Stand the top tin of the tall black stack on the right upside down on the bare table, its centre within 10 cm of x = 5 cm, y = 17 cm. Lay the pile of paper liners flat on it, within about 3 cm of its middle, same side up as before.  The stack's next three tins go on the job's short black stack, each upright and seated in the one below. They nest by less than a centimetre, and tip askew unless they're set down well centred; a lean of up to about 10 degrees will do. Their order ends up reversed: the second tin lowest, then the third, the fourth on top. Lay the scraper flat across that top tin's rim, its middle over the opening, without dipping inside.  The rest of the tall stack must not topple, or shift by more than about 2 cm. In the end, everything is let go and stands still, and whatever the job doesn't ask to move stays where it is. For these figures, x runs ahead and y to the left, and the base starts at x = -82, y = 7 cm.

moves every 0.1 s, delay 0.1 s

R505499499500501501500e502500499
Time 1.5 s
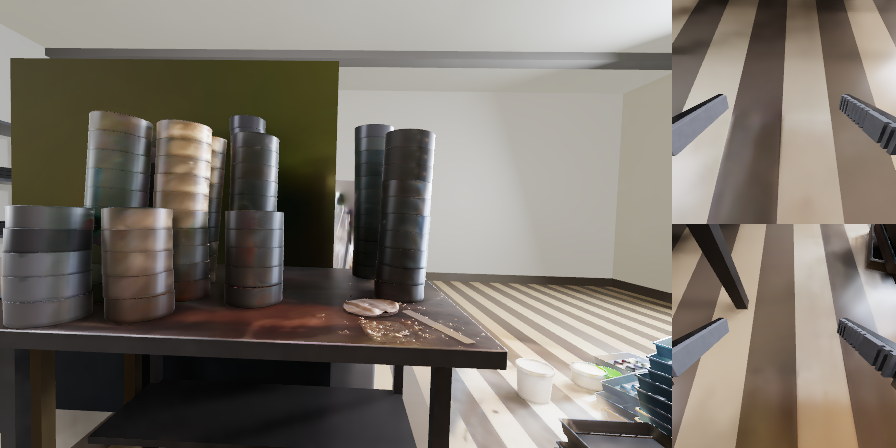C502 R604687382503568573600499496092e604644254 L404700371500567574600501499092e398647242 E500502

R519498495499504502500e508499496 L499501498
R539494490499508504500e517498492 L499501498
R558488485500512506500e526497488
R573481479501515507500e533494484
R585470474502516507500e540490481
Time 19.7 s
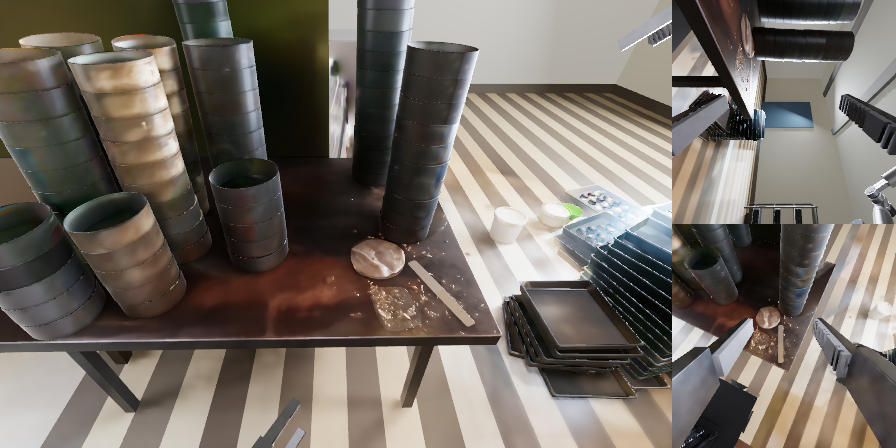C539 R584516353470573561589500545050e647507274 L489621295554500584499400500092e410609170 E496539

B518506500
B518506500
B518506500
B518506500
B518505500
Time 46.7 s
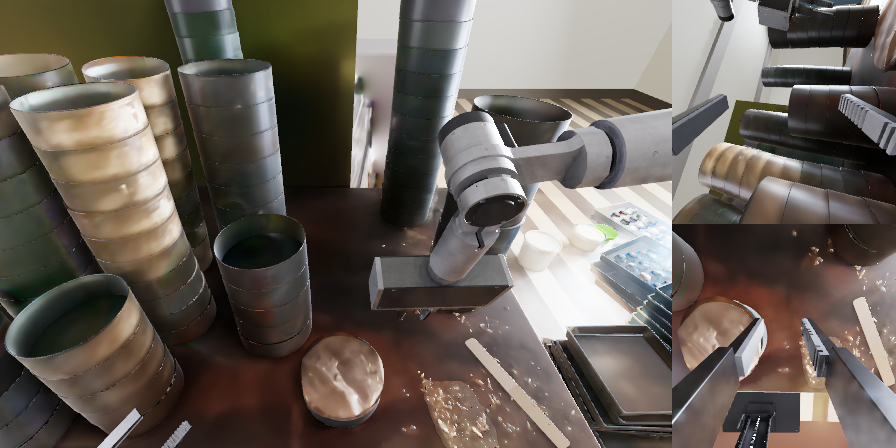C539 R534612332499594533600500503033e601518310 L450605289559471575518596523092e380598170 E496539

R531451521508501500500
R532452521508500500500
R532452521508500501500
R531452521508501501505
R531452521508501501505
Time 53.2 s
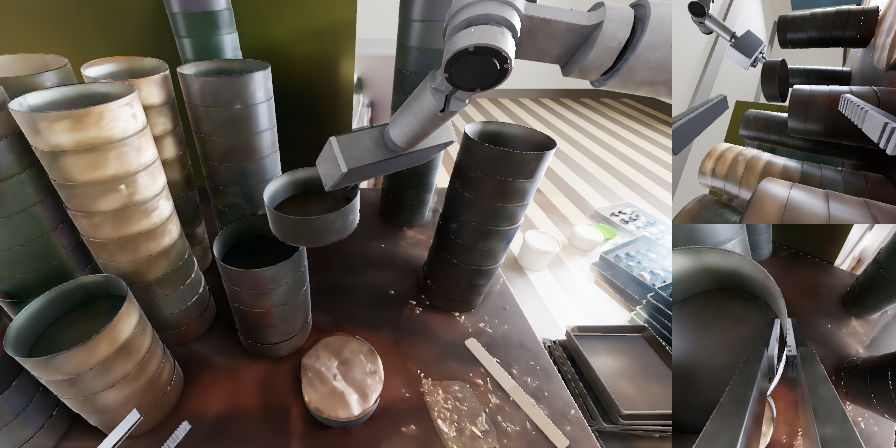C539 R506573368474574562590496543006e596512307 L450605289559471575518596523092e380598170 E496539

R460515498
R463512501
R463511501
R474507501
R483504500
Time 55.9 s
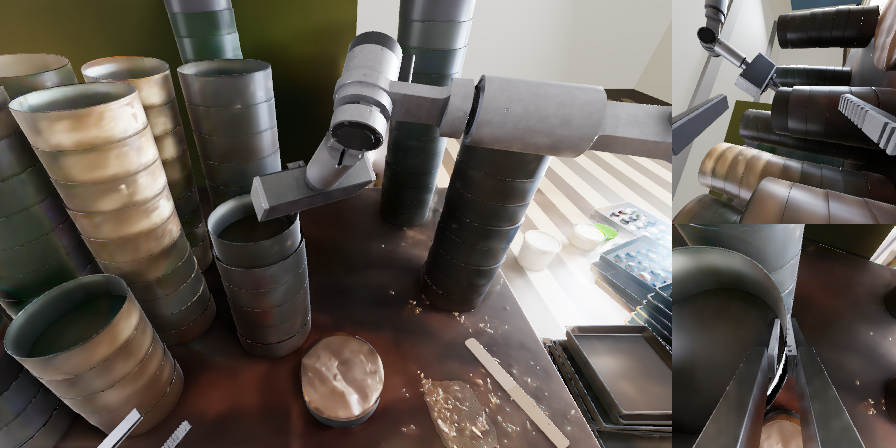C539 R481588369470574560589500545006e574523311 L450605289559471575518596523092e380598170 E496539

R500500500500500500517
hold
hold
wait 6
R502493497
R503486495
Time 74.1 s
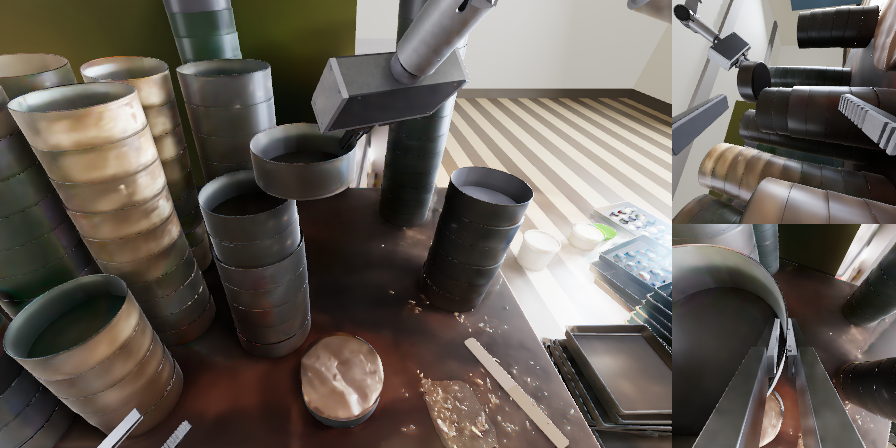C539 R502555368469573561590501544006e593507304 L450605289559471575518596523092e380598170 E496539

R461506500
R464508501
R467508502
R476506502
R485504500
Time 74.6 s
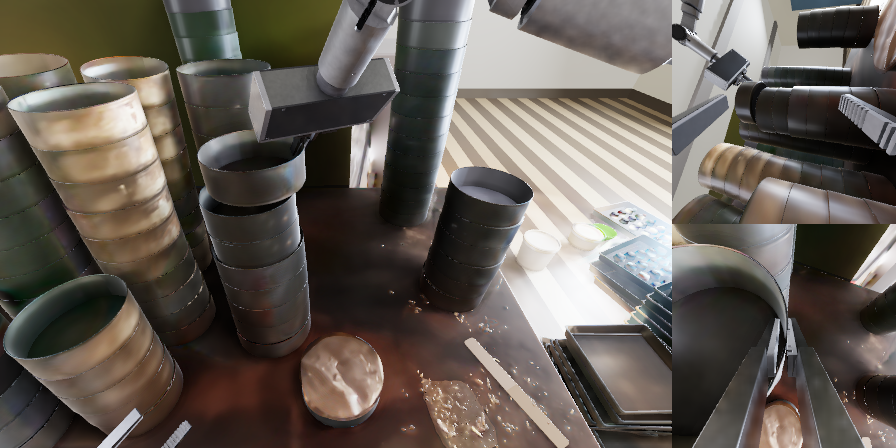C539 R485558369469573560589501545006e576510304 L450605289559471575518596523092e380598170 E496539

R493502500
R498500500
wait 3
R499501501
R498503501
R498508502
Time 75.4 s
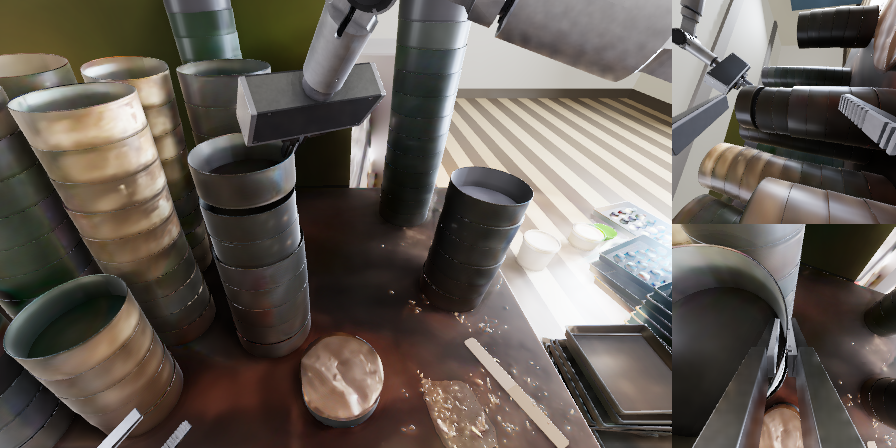C539 R481559370469573560589501545006e572511304 L450605289559471575518596523092e380598170 E496539

R497511503
R498511501
R499510499
R500506500
R500504500
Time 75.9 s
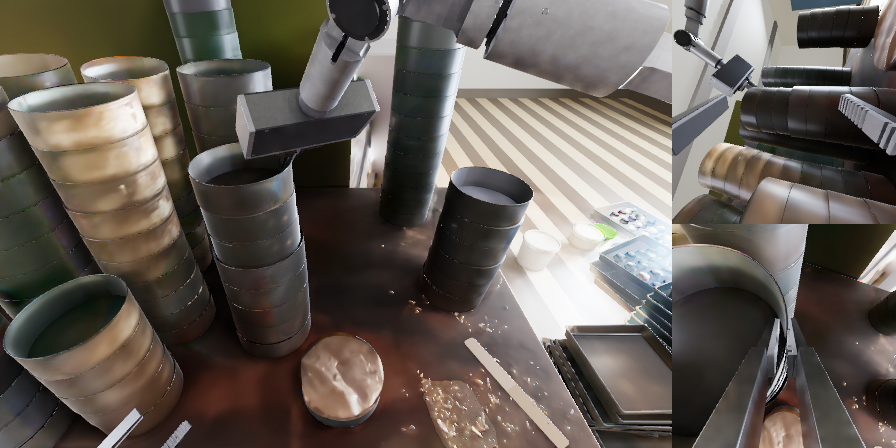C539 R479564370468573560589501545006e572513305 L450605289559471575518596523092e380598170 E496539

hold
hold
R501500500500500500524
R501500500500500500524
R500500500500500500517
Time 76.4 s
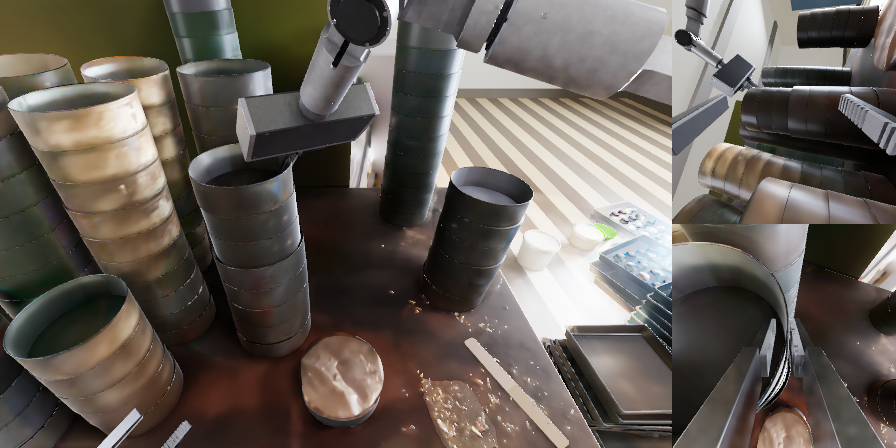C539 R479565370468573560589502545019e572513305 L450605289559471575518596523092e380598170 E496539

hold
hold
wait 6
R502492497
R503485495
R508471486
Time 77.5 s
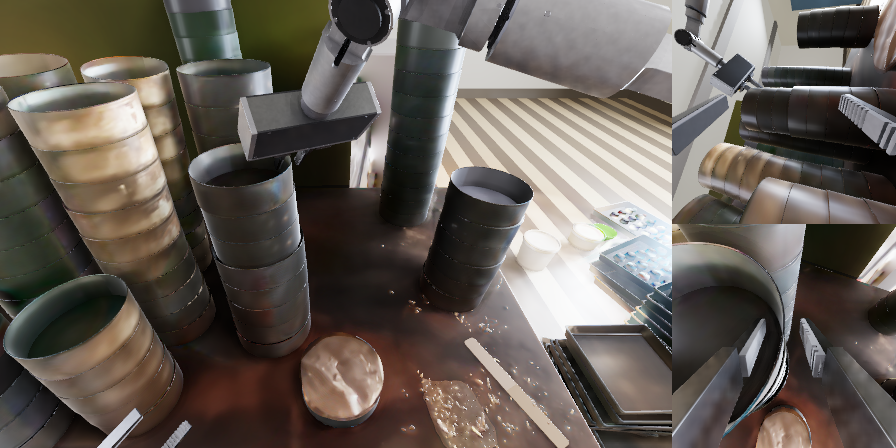C539 R480564370469573561589501545029e573512305 L450605289559471575518596523092e380598170 E496539

R513460478
R522472464
R530489454
R533497451
R533499451
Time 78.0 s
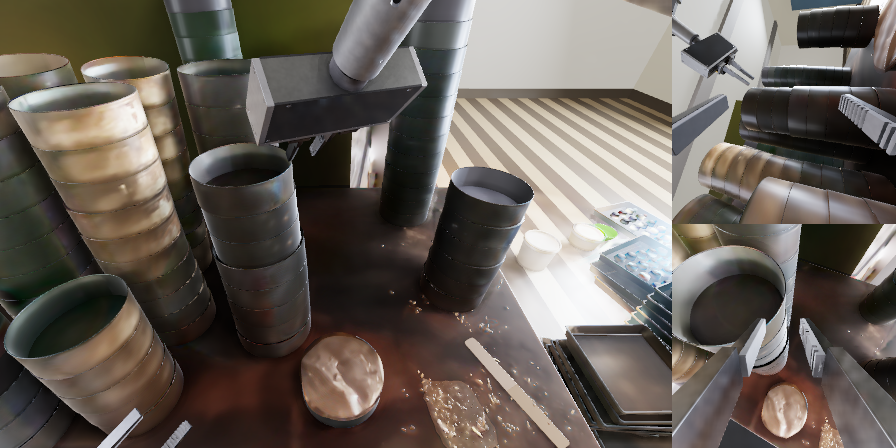C539 R490552352468573560589502545029e584502299 L450605289559471575518596523092e380598170 E496539

R537506455499499499500
R540512459
R543520467498500499500
R544527474498500498500
R545533483497500498505
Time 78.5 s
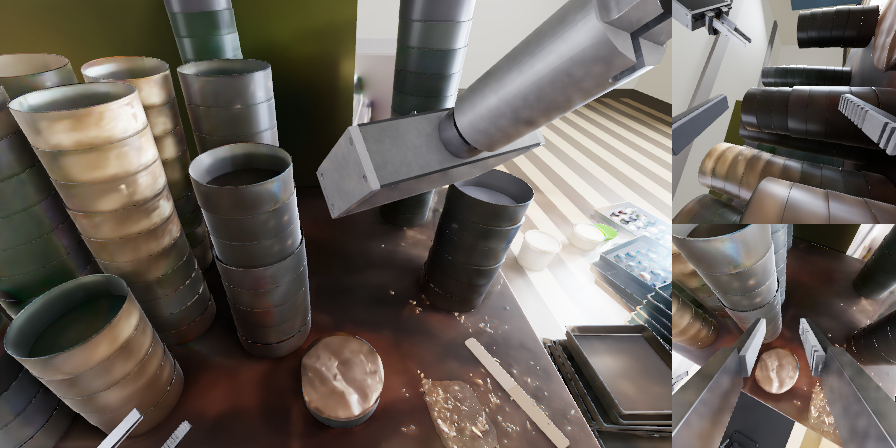C539 R510559329469575558589501546029e603497293 L450605289559471575518596523092e380598170 E496539

R545537489496500498505
R544540494496501498505
R542541496496501497500
R542542497496500497500
R543542497496500498500
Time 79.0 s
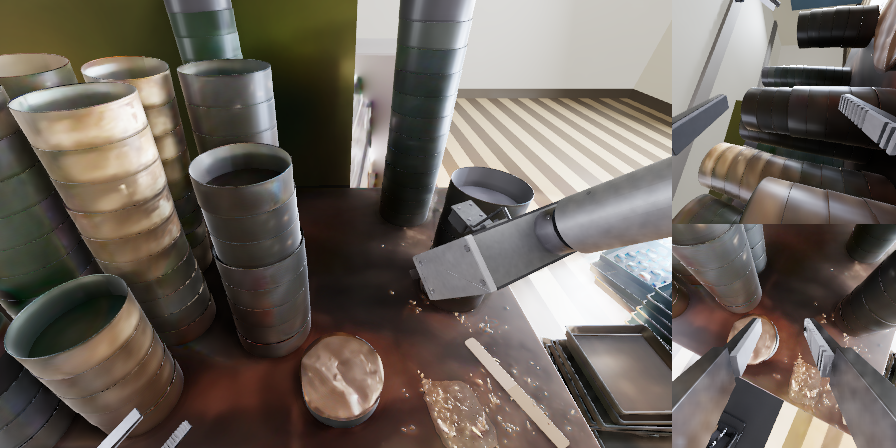C539 R530578324473580553589501545036e620503293 L450605289559471575518596523092e380598170 E496539

R543542497496500498505
R542542496496501498505
R542542496496501498505
R543542497496500498500
R543542497496500498500
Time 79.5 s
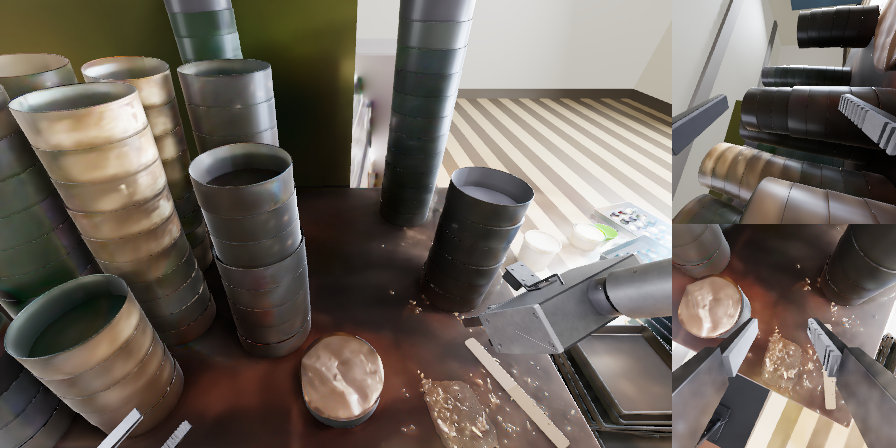C539 R555602321476585547590500544043e641517290 L450605289559471575518596523092e380598170 E496539

R543542496496501498500
R542542496496501498505
R542542496495501498505
R541540496496501498505
R539538496496501498500
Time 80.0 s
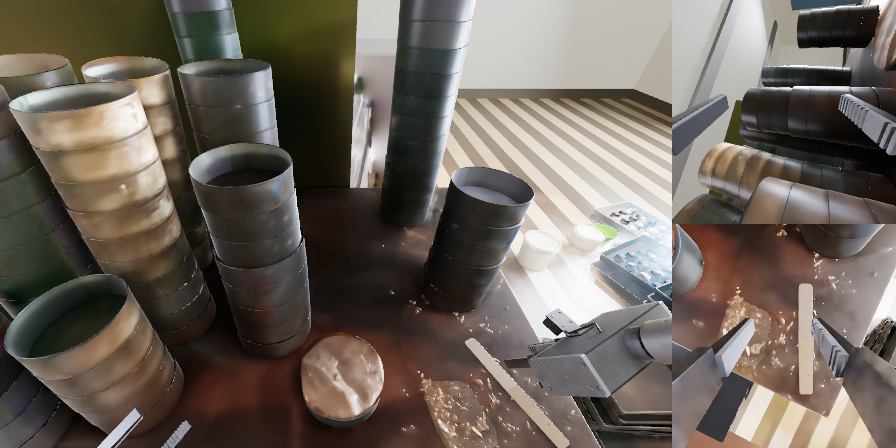C539 R577625318480589540589500545049e659533278 L450605289559471575518596523092e380598170 E496539

R528528497497501498500e514509478
R518517498e507503487
R508507500
R502501500
hold
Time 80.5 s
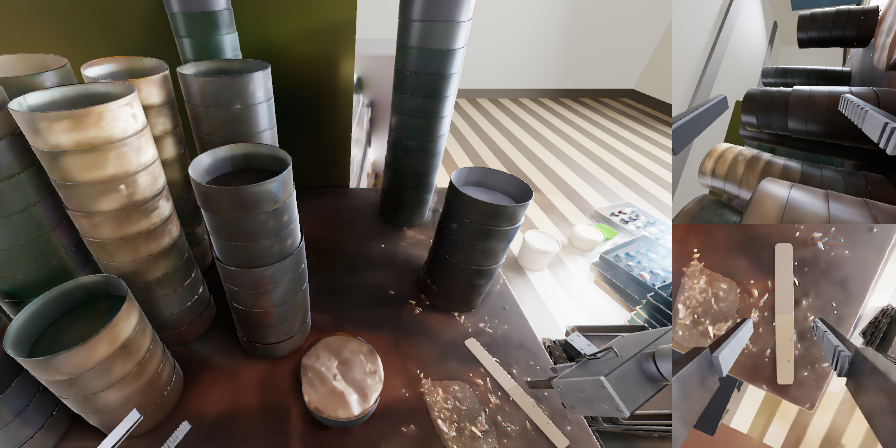C539 R588636316482591537590500544051e665538268 L450605289559471575518596523092e380598170 E496539

hold
R498505503502500502500
R497511506505500503500
R494523512511499506496
R491533518517499509500
R493536513512499507500
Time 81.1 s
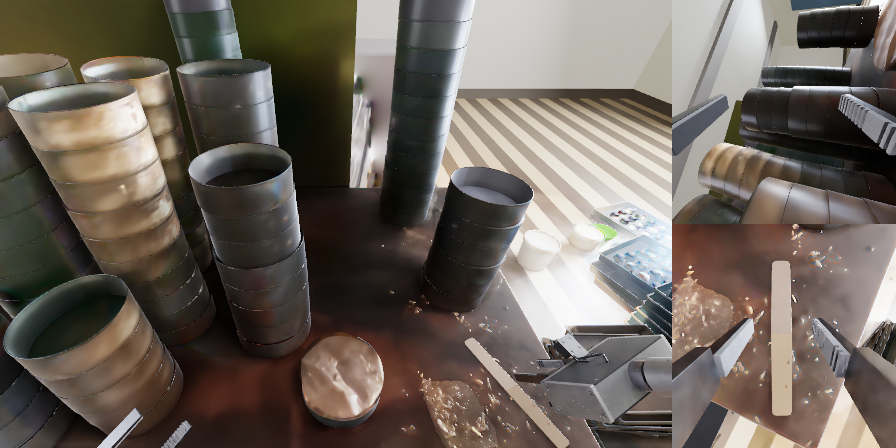C539 R587640321478586547590499544050e666541269 L450605289559471575518596523092e380598170 E496539

R494537508507498504500
R496526504503499501500
R498516500
R499507500
hold
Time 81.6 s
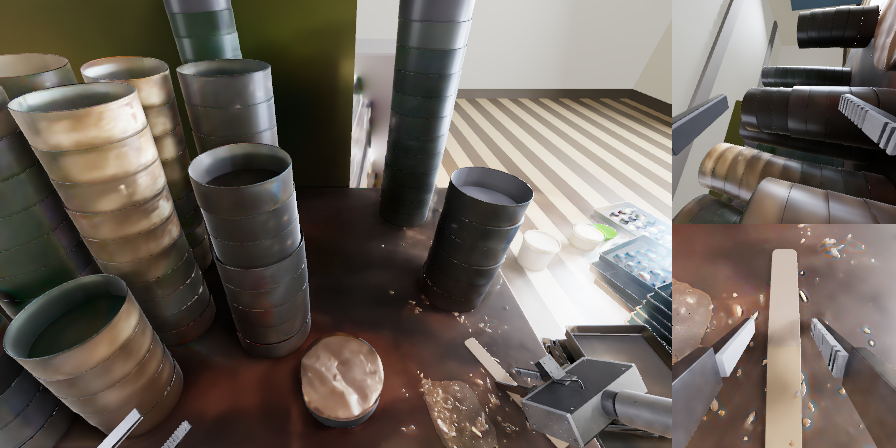C539 R584655325471577557589500545048e665554275 L450605289559471575518596523092e380598170 E496539

hold
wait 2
R500501501
R500503501
R500505500
R500504500
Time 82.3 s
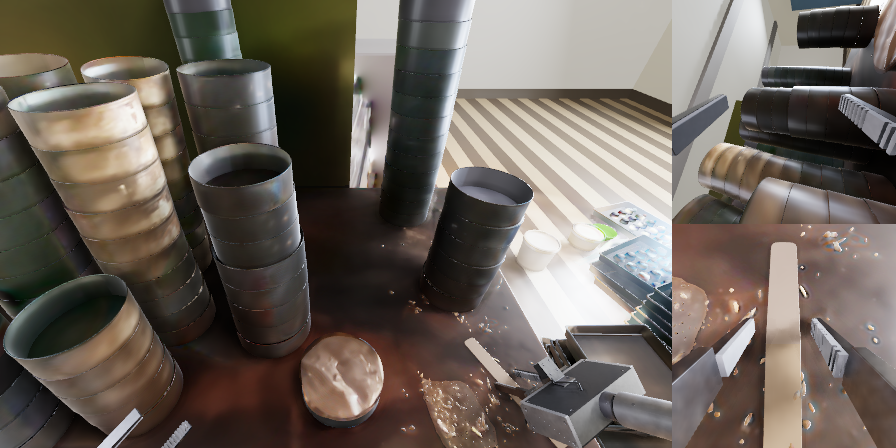C539 R584657325472578556589500545048e664555275 L450605289559471575518596523092e380598170 E496539

R500502499
hold
hold
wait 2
R500500501500500500495
R500500501500500500495
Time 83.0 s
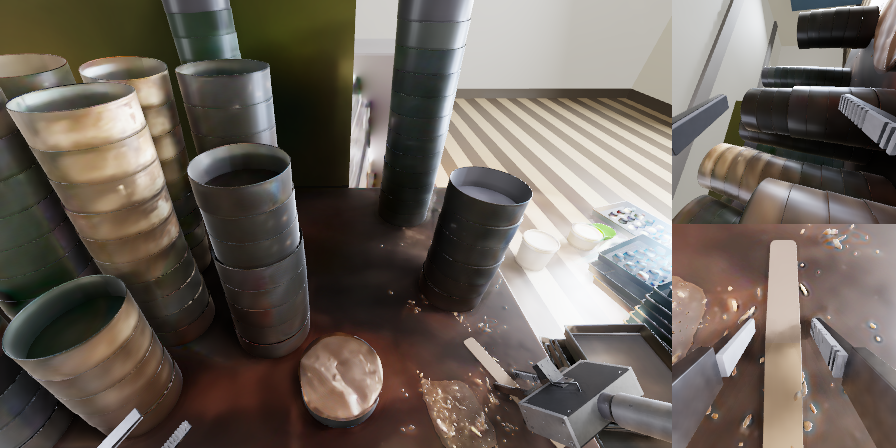C539 R584657325471577557589500545047e664555276 L450605289559471575518596523092e380598170 E496539

R501498500500500500491
R501497499500500500491
R500499499500500500491
R500500500500500500491
R500500500500500500491
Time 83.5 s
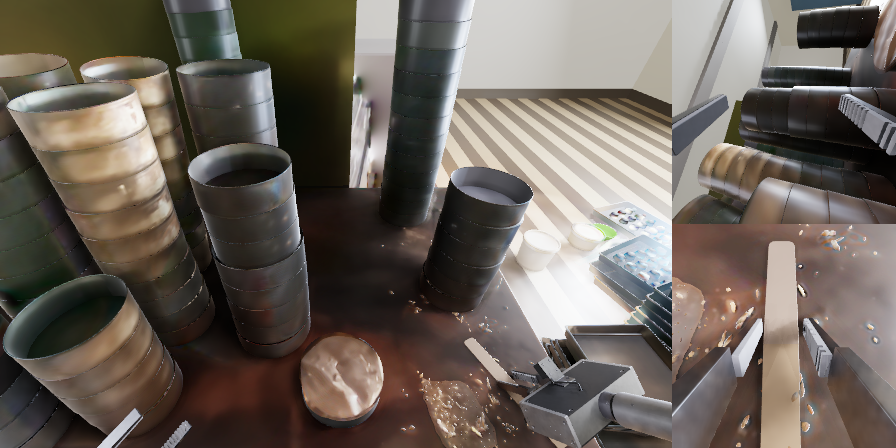C539 R584657326472577557589500545033e664555275 L450605289559471575518596523092e380598170 E496539

R500499500500500500491
R500499500500500500491
R500500500500500500491
R500500500500500500491
R500500500500500500491
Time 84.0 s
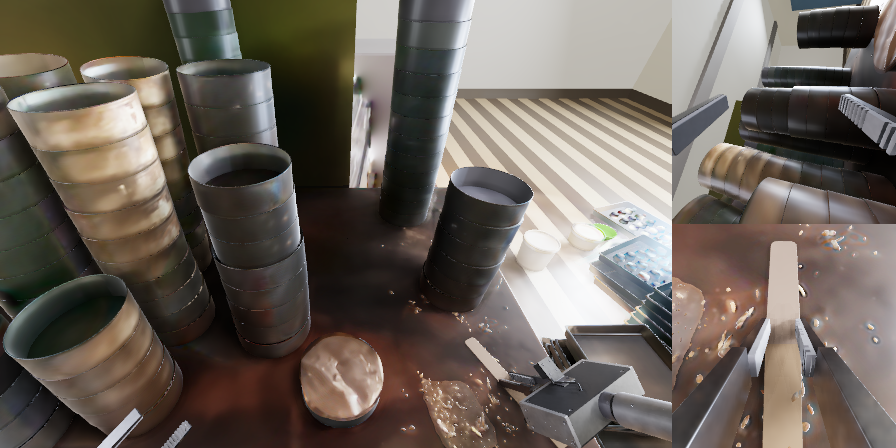C539 R584657326472577557589500545022e664555275 L450605289559471575518596523092e380598170 E496539

R500499500500500500495
R500499500500500500495
R500500500500500500495
R500500500500500500506
hold
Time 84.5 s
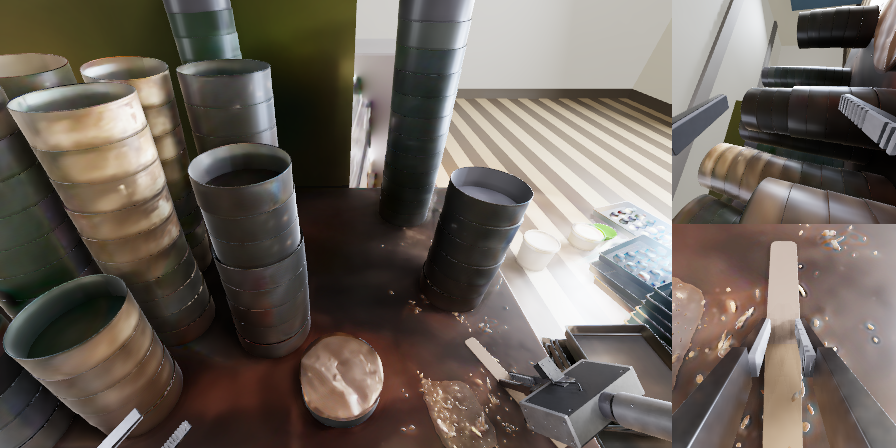C539 R584657326472577557589500545021e664555275 L450605289559471575518596523092e380598170 E496539

hold
R500491500
R500482500
R491466504
R482453508
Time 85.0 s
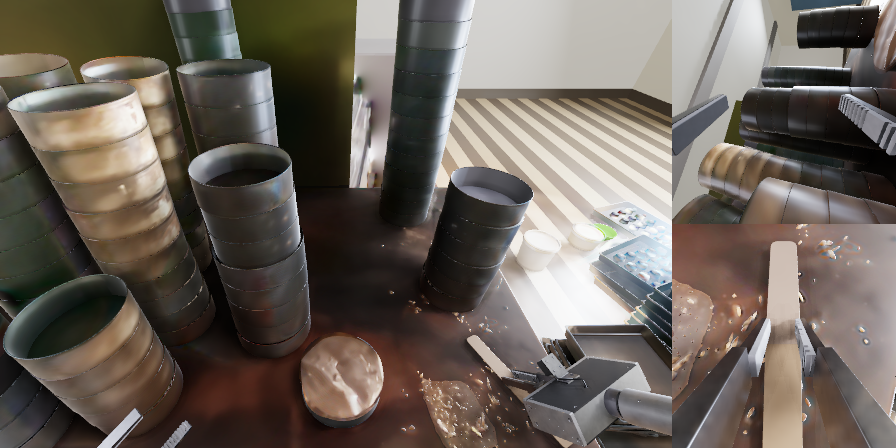C539 R584652325472578556590500544021e665551274 L450605289559471575518596523092e380598170 E496539

R476446510
R473444510
R469445509501497500500
R467447508501494500500
R464448507500493501500
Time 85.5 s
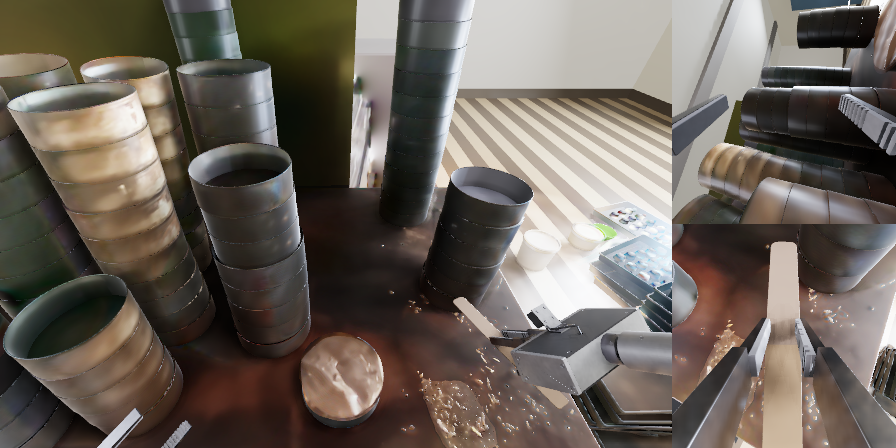C539 R570625330470578556588500547021e659538280 L450605289559471575518596523092e380598170 E496539

R463448506500492501500e480465509
R462450505500491500500e479466508
R460451504500490500500
R459451503499490501500
R460451503499490501500
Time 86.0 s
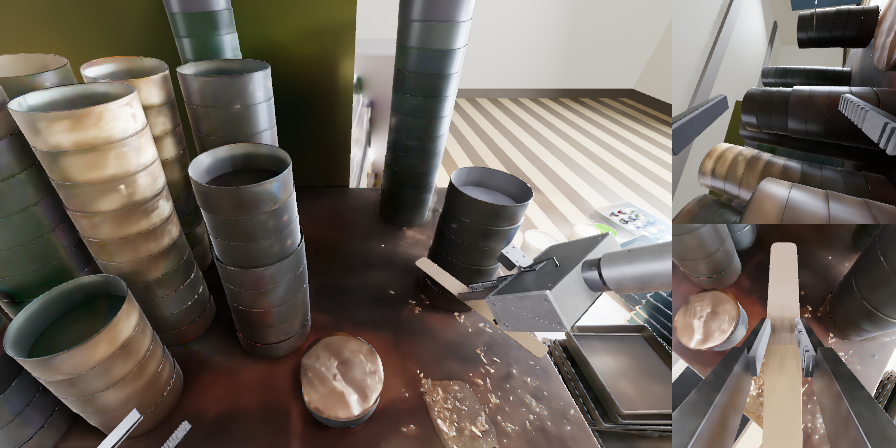C539 R550598333461578550579501561021e649523286 L450605289559471575518596523092e380598170 E496539

R460452503500490501500
R460452503500489500500
R460453502499489500500
R460453502499490501500
R459453503499490501500
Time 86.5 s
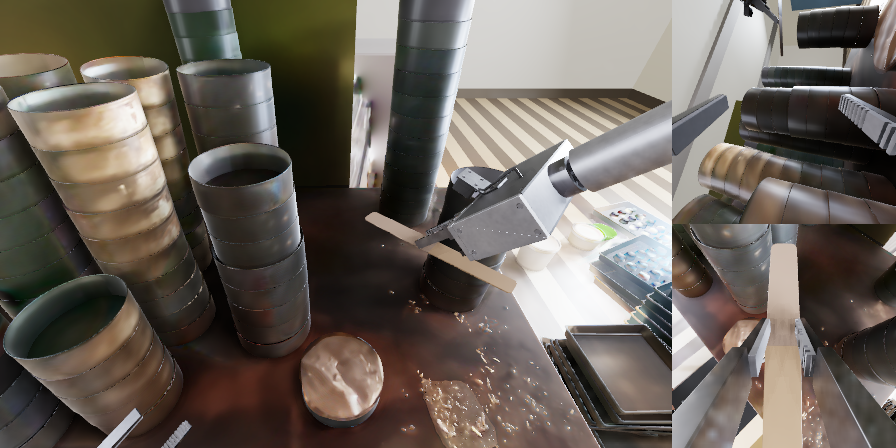C539 R530573336452577541566502575021e636515293 L450605289559471575518596523092e380598170 E496539

R459453503499489500500
R455458505499490500500
R452462507499491501500
R448471512500493500500
R445479516500494500500
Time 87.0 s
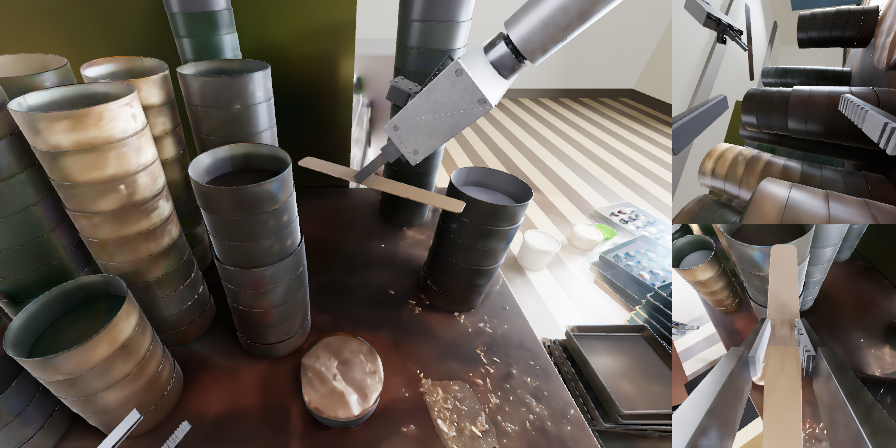C539 R506550341445577531552503586021e615510301 L450605289559471575518596523092e380598170 E496539

R443491519499496500500
R443500522
R443506524
R443508524
R452512519
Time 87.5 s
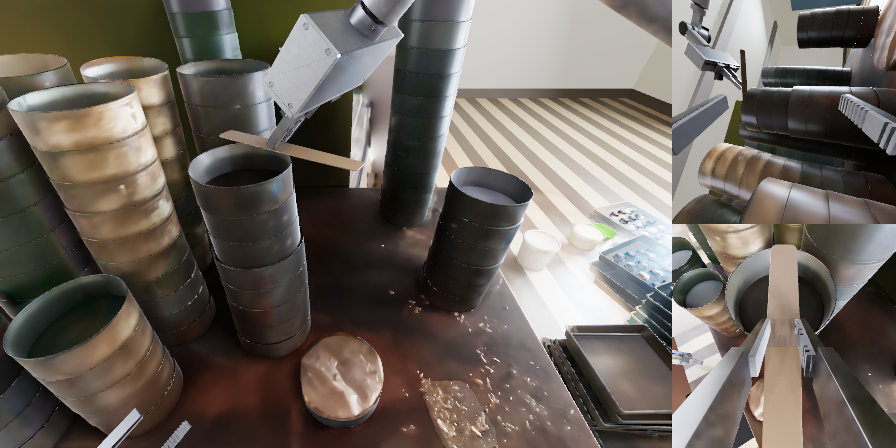C539 R477547354443577528548503588021e583511306 L450605289559471575518596523092e380598170 E496539

R462515515
R478516509
R491516502
R498512501
R499507501
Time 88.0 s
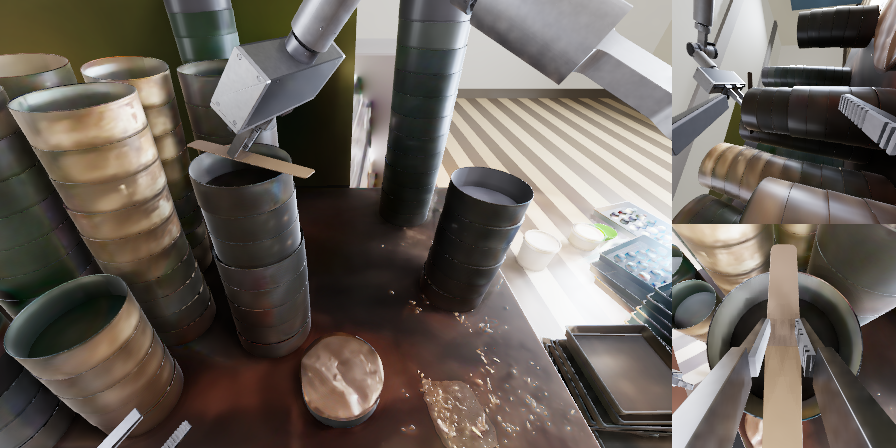C539 R464554360443577528547503588021e565517305 L450605289559471575518596523092e380598170 E496539

R499503500
hold
hold
hold
R500502501500499500490
R500503500
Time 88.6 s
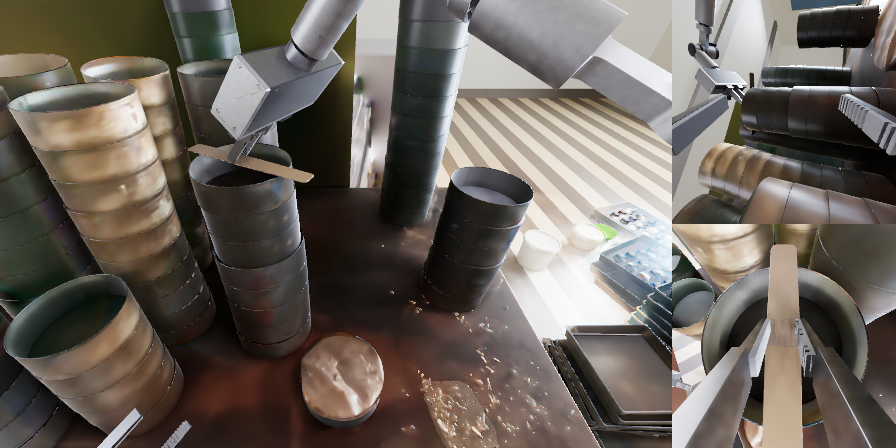C539 R464556360443577527547503588021e566517306 L450605289559471575518596523092e380598170 E496539

R500502500500500500531
R500500500500500500531
R501500500500500500523
R500500500500500500509
hold
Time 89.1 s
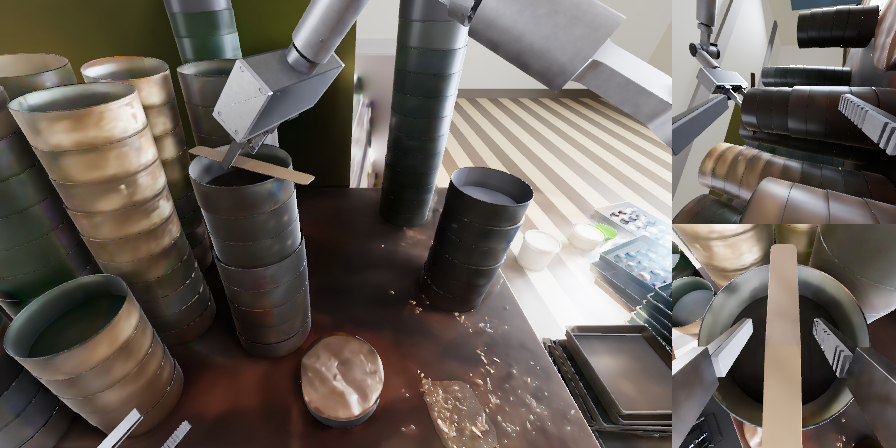C539 R464557360443577527547503588052e566518306 L450605289559471575518596523092e380598170 E496539

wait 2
R503494499
R506487498
R518479494501502501500
R529474490502504502500
R542480489504508503505
